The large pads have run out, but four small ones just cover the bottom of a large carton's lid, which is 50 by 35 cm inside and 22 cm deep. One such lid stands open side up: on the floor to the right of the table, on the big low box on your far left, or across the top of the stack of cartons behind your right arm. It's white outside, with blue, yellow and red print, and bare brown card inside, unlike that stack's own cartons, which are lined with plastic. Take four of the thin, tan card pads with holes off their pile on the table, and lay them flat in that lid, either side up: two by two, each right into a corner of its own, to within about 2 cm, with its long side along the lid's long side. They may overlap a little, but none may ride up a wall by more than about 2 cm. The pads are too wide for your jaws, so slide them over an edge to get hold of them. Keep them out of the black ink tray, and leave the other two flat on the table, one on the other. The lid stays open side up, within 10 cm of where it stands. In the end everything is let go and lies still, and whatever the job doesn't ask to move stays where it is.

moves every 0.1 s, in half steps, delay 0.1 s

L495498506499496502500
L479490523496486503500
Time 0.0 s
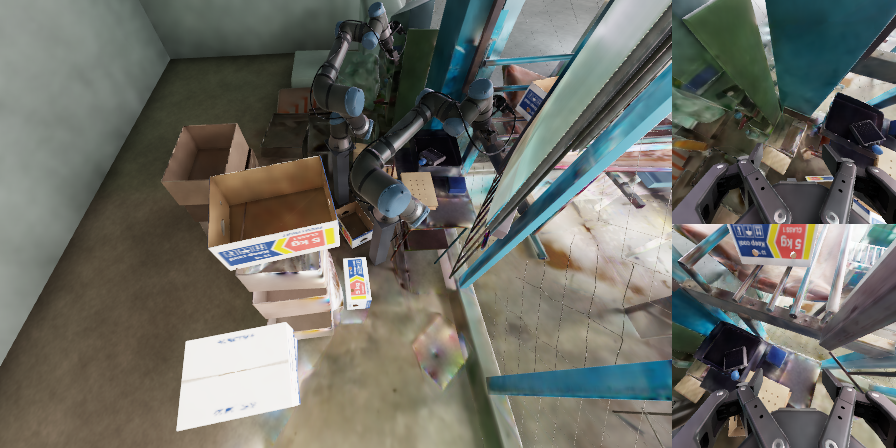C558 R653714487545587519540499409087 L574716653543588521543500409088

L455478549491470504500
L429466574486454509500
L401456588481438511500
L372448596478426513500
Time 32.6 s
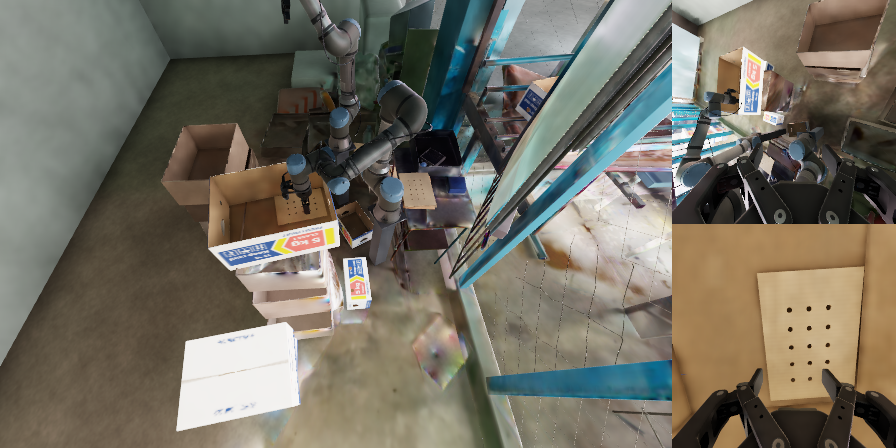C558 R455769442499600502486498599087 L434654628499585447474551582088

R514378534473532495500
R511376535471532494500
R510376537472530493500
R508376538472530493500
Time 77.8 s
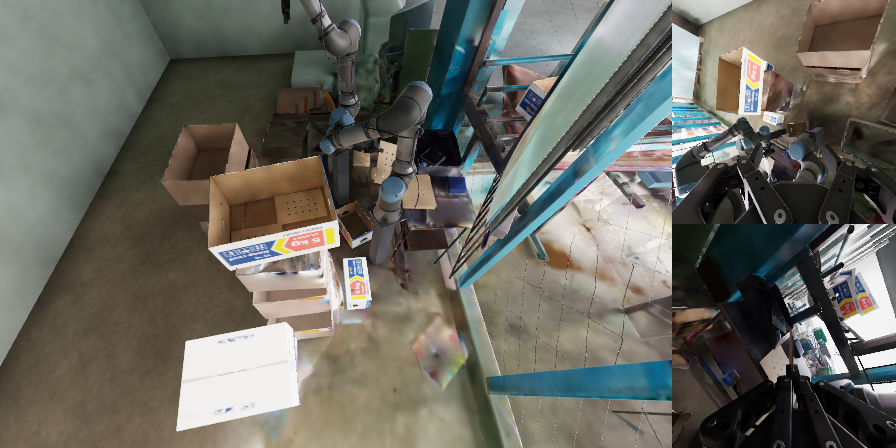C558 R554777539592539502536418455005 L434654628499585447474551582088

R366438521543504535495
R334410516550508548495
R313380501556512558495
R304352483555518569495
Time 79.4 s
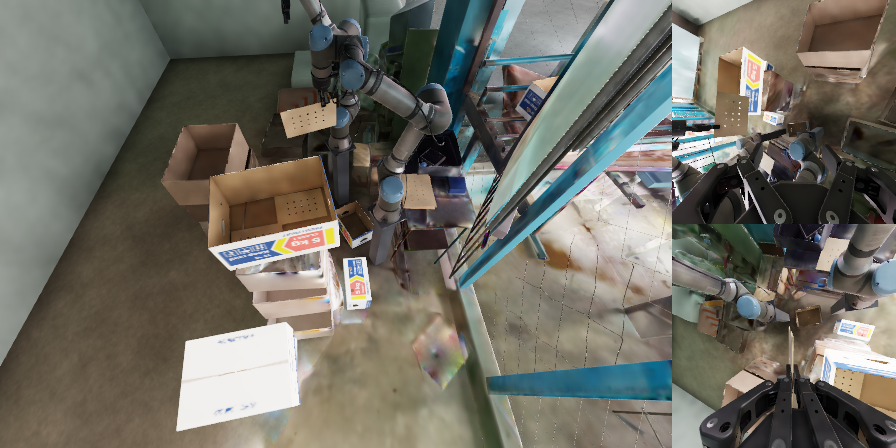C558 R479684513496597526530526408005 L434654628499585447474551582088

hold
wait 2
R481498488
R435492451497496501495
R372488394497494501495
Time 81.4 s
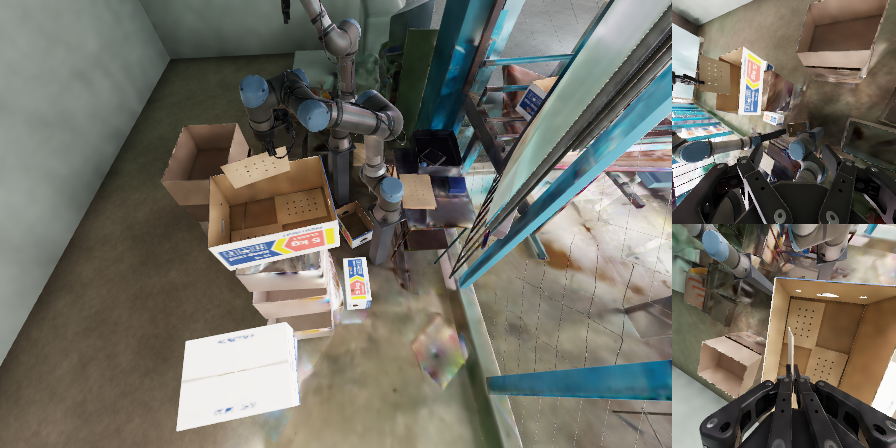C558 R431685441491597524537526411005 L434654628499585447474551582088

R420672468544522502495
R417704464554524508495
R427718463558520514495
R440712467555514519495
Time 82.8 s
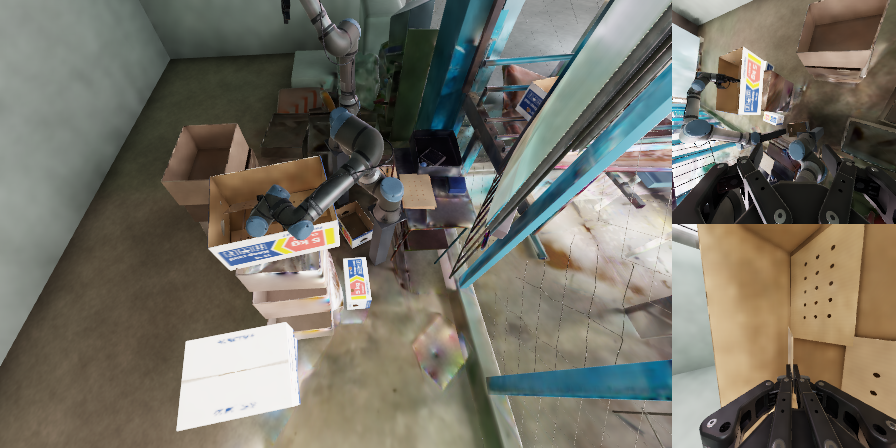C558 R410750431485564575513577437005 L434654628499585447474551582088

R483514511
R485512512
R483514511
R486510511
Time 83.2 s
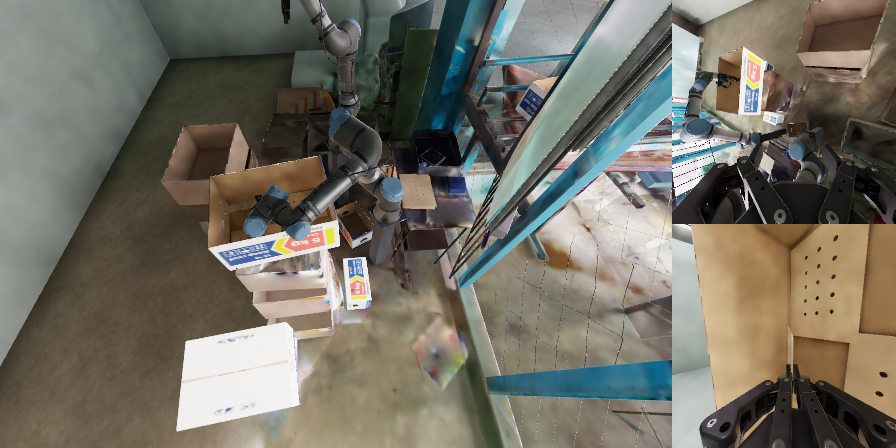C558 R407753433485564575513577437005 L434654628499585447474551582088

R493506505
R499500502500500500514
R499500502500500500507
R499500502500500500507
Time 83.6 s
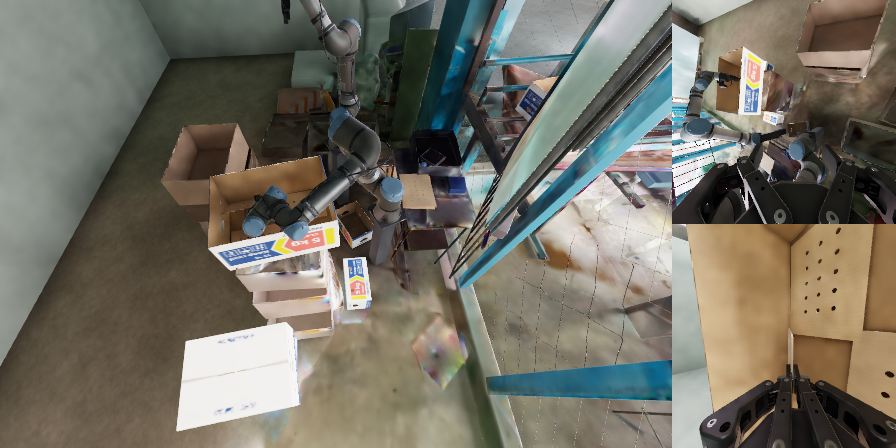C558 R406754434485564576513577437010 L434654628499585447474551582088

hold
hold
hold
hold
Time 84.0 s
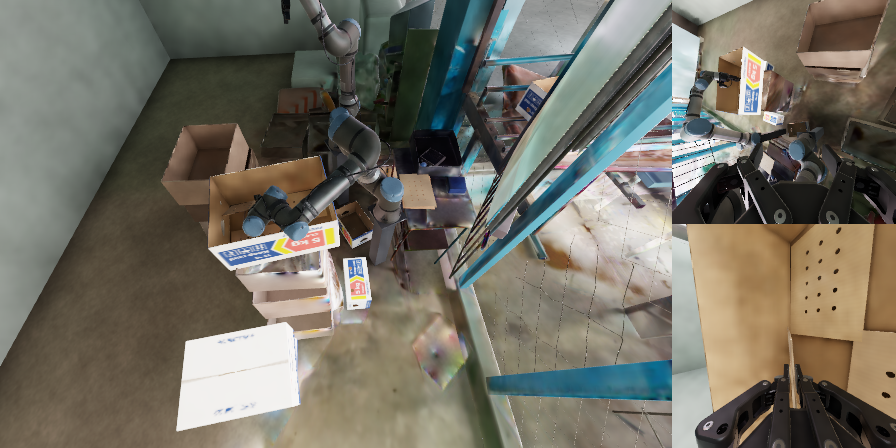C558 R406754434485564576513577438011 L434654628499585447474551582088

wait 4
R499502502494498499500
R500502504490494497500
R500510504487494498508
R501518503489496499508
R501524498489500499511
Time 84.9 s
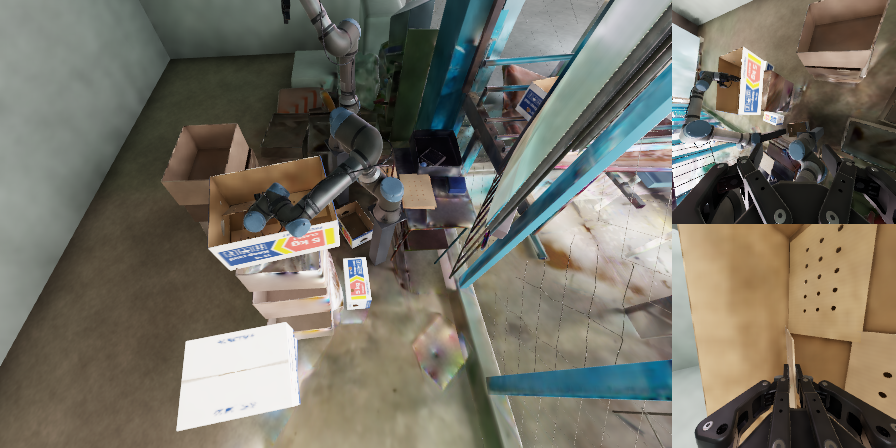C558 R405755435484568571515573434016 L434654628499585447474551582088

R503522495488500496500
R503520490488500496507
R504520488488500496500
R504522488487500498508
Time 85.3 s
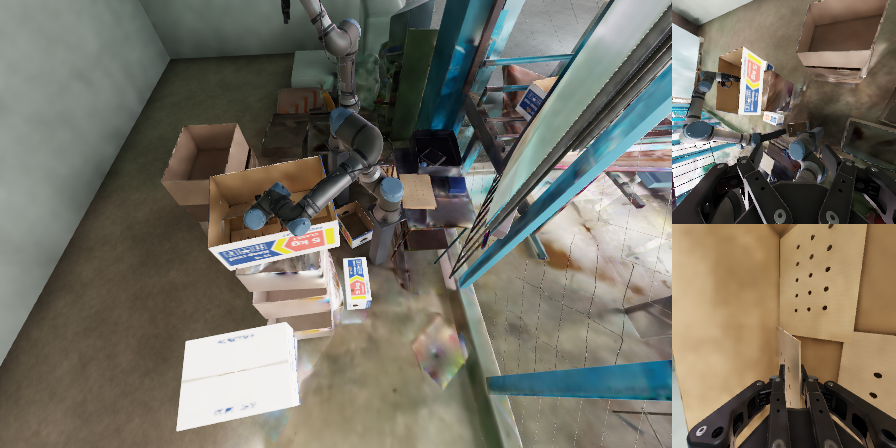C558 R406760434485573567517568429025 L434654628499585447474551582088

R503522490486500497500
R503524490486500497508
R503524490486500497505
R503526490486500497510
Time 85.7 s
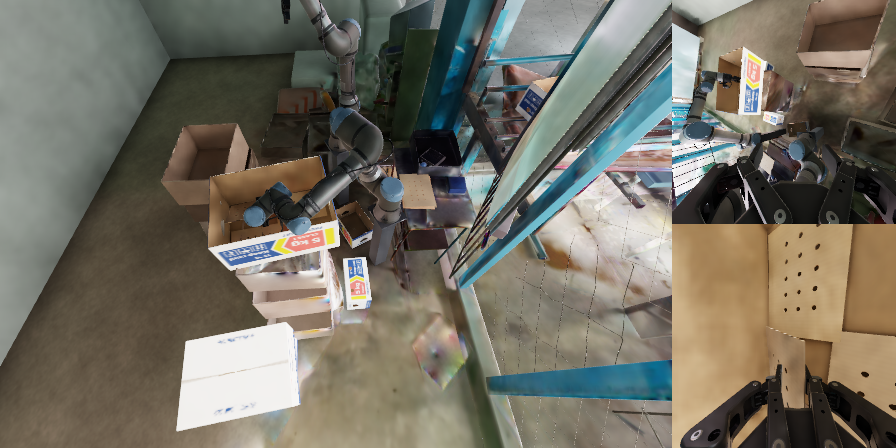C558 R406764432486579560518562423033 L434654628499585447474551582088

R502526492486500497506
R501528494484500496511
R502528496484500496506
R501530498484500496513
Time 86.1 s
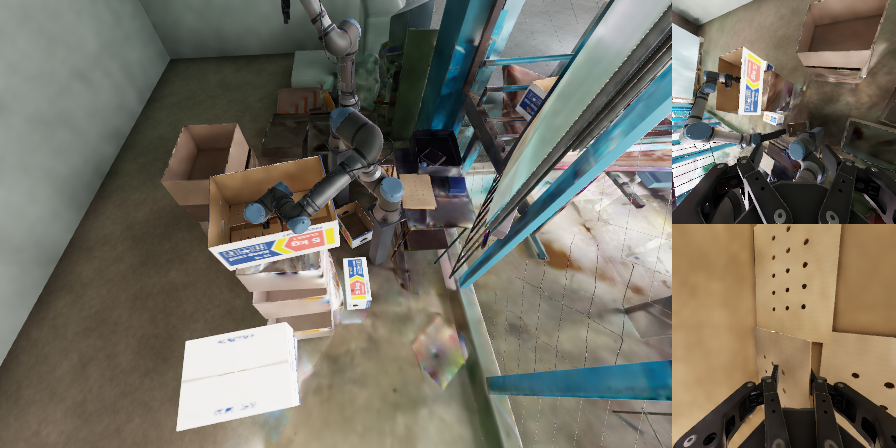C558 R406770430488584553519554418044 L434654628499585447474551582088

R501530498486500497508
R500520500490500497508
R492508494495498504500
R483498485497496510500
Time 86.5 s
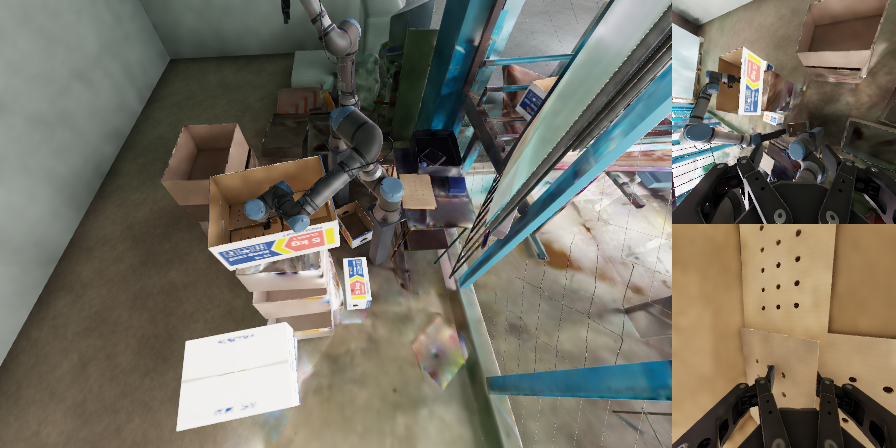C558 R406774430489588546520547414055 L434654628499585447474551582088

R477498479498494513500
R475496478496494512500
R485496477498496508500
R495494470497496505500
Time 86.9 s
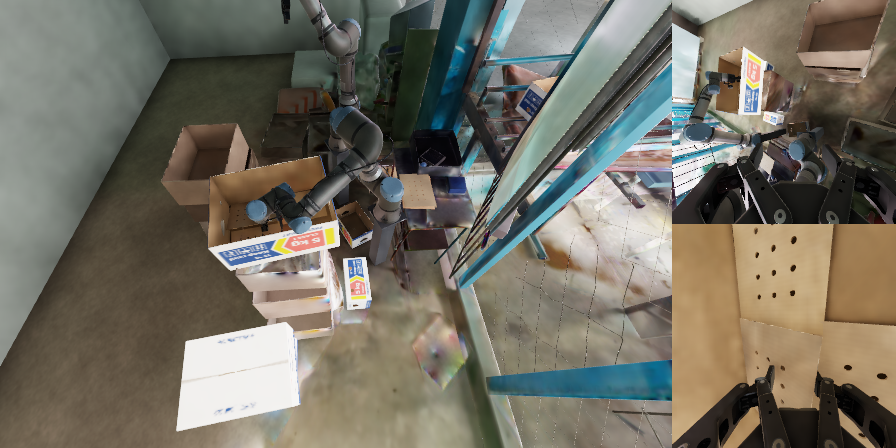C558 R402774427482588544520547414055 L434654628499585447474551582088

R505470469
R504446471
R523418489499490488500
R544410507498478479500
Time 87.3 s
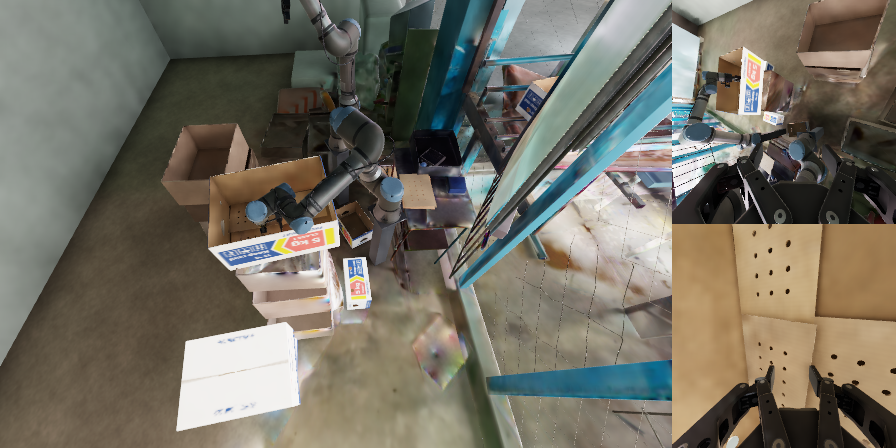C558 R403768422480588543521547414055 L434654628499585447474551582088

R556402522495468470532
R554402526491466473532
R549404532488464476530
R548408534484464478518
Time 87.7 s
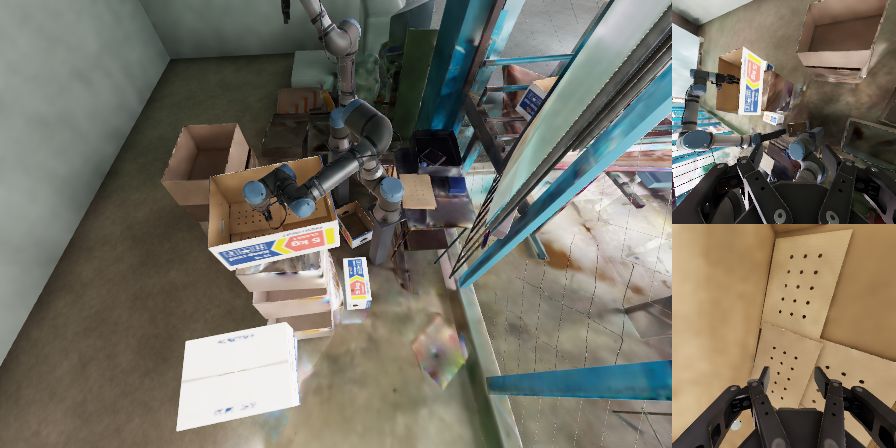C558 R412752426488592537544538419076 L434654628499585447474551582088

R543410538483464480505
R541410539482464482500
R539412542480464487500
R538414544479462489500
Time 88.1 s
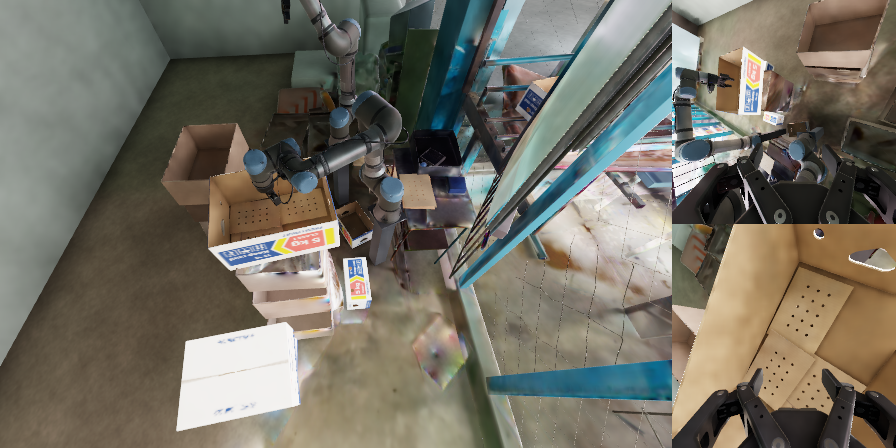C558 R420736433493597525566523429087 L434654628499585447474551582088

R536416548479462494500
R533416550478462495500
R531416554478462500500
R528418555478460500500
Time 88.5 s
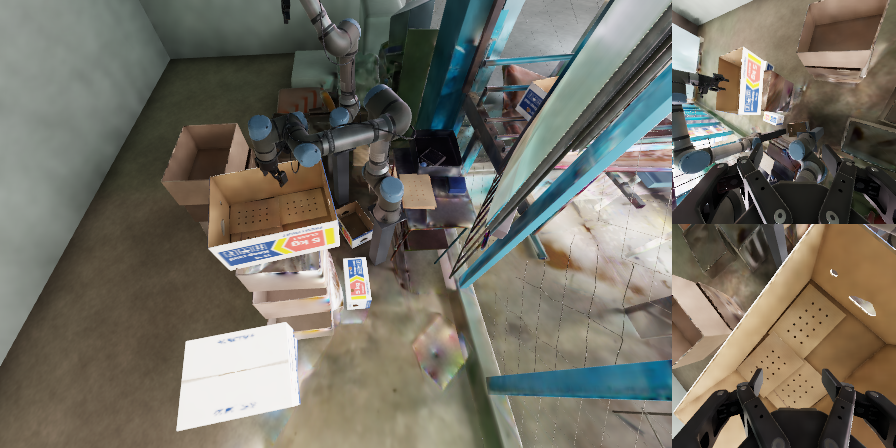C558 R426721442493599509582511444087 L434654628499585447474551582088

R527420557478460504500
R525420560477462506500
R524420562478464509500
R523420566478464511500
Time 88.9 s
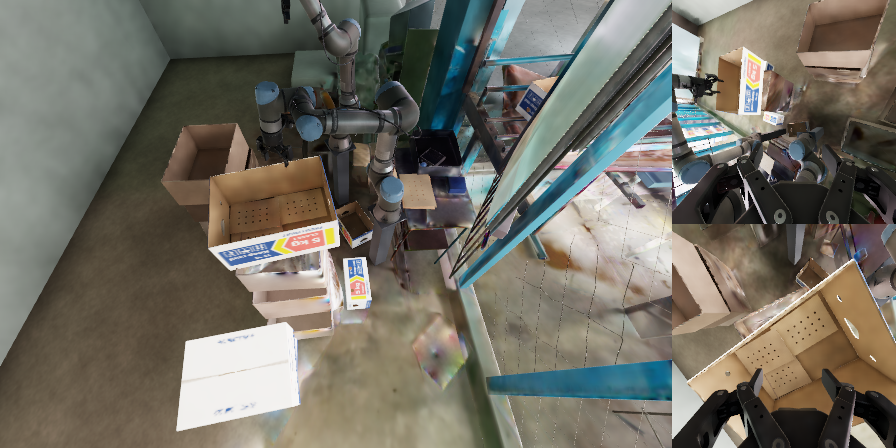C558 R430708451491599495593507463087 L434654628499585447474551582088

R515448541486476509500
R507476517495490504500
hold
hold
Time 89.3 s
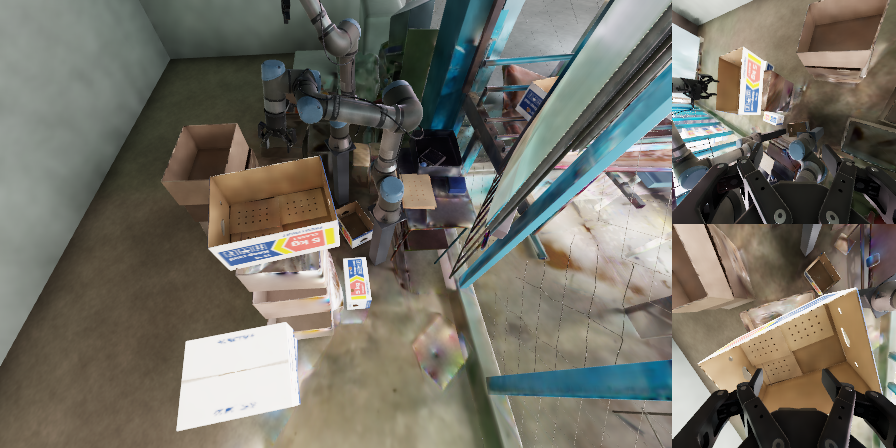C558 R433698459488598484597509477087 L434654628499585447474551582088

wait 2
R502504505
R504516527
R509534556501498498500
R517552590502498496500
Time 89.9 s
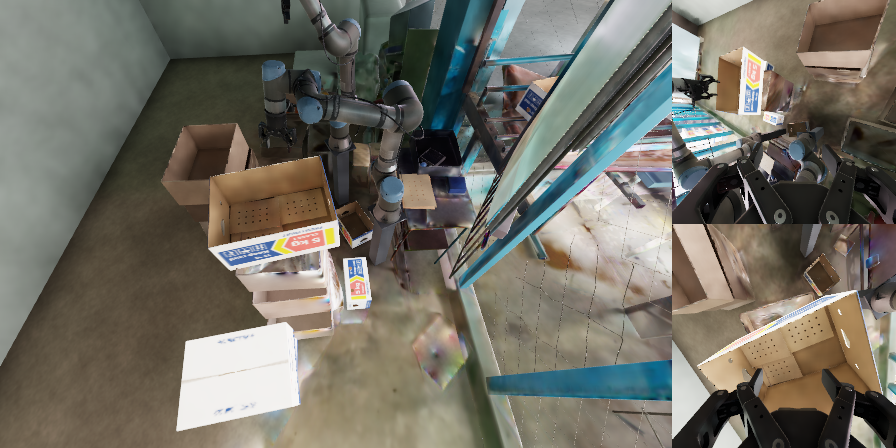C558 R433700462488598484597508477087 L434654628499585447474551582088

R528570616501498494500
R544584637501498494500
R563598654499496493500
R585608663498496495500
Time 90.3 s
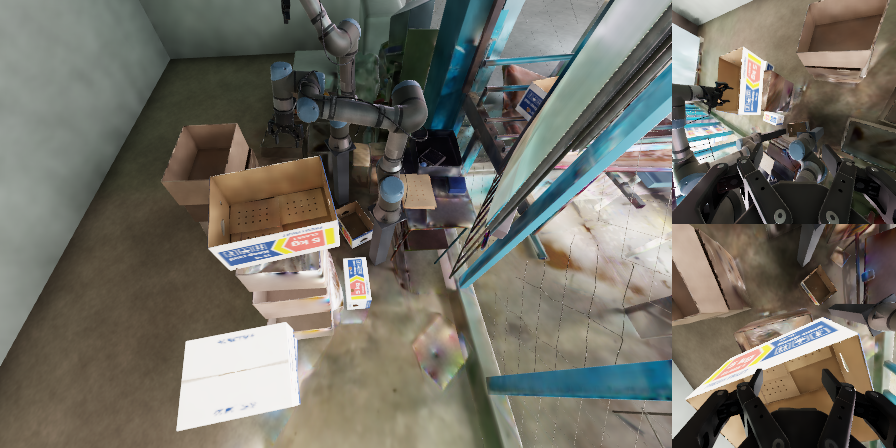C558 R439713483492599485598505479087 L434654628499585447474551582088

R608618666495496493500
R631624661494498495500
R652628650491498495500
R673632631489498499500
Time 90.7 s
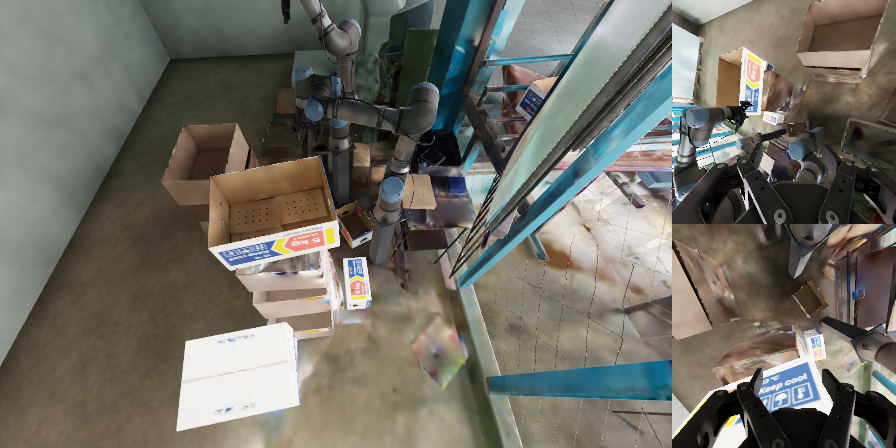C558 R460735513497598482598500481087 L434654628499585447474551582088

R687630609487496500500
R696630582487498503500
R698624557487498504500
R695618528486500509500
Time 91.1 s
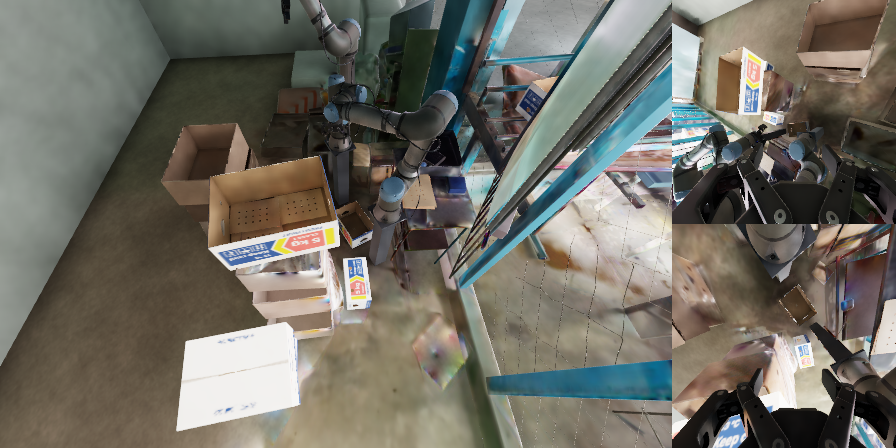C558 R494759532497596474598499482087 L434654628499585447474551582088

R684610505486500511500
R669602481487502512500
R650590467489502512500
R627578457492502512500
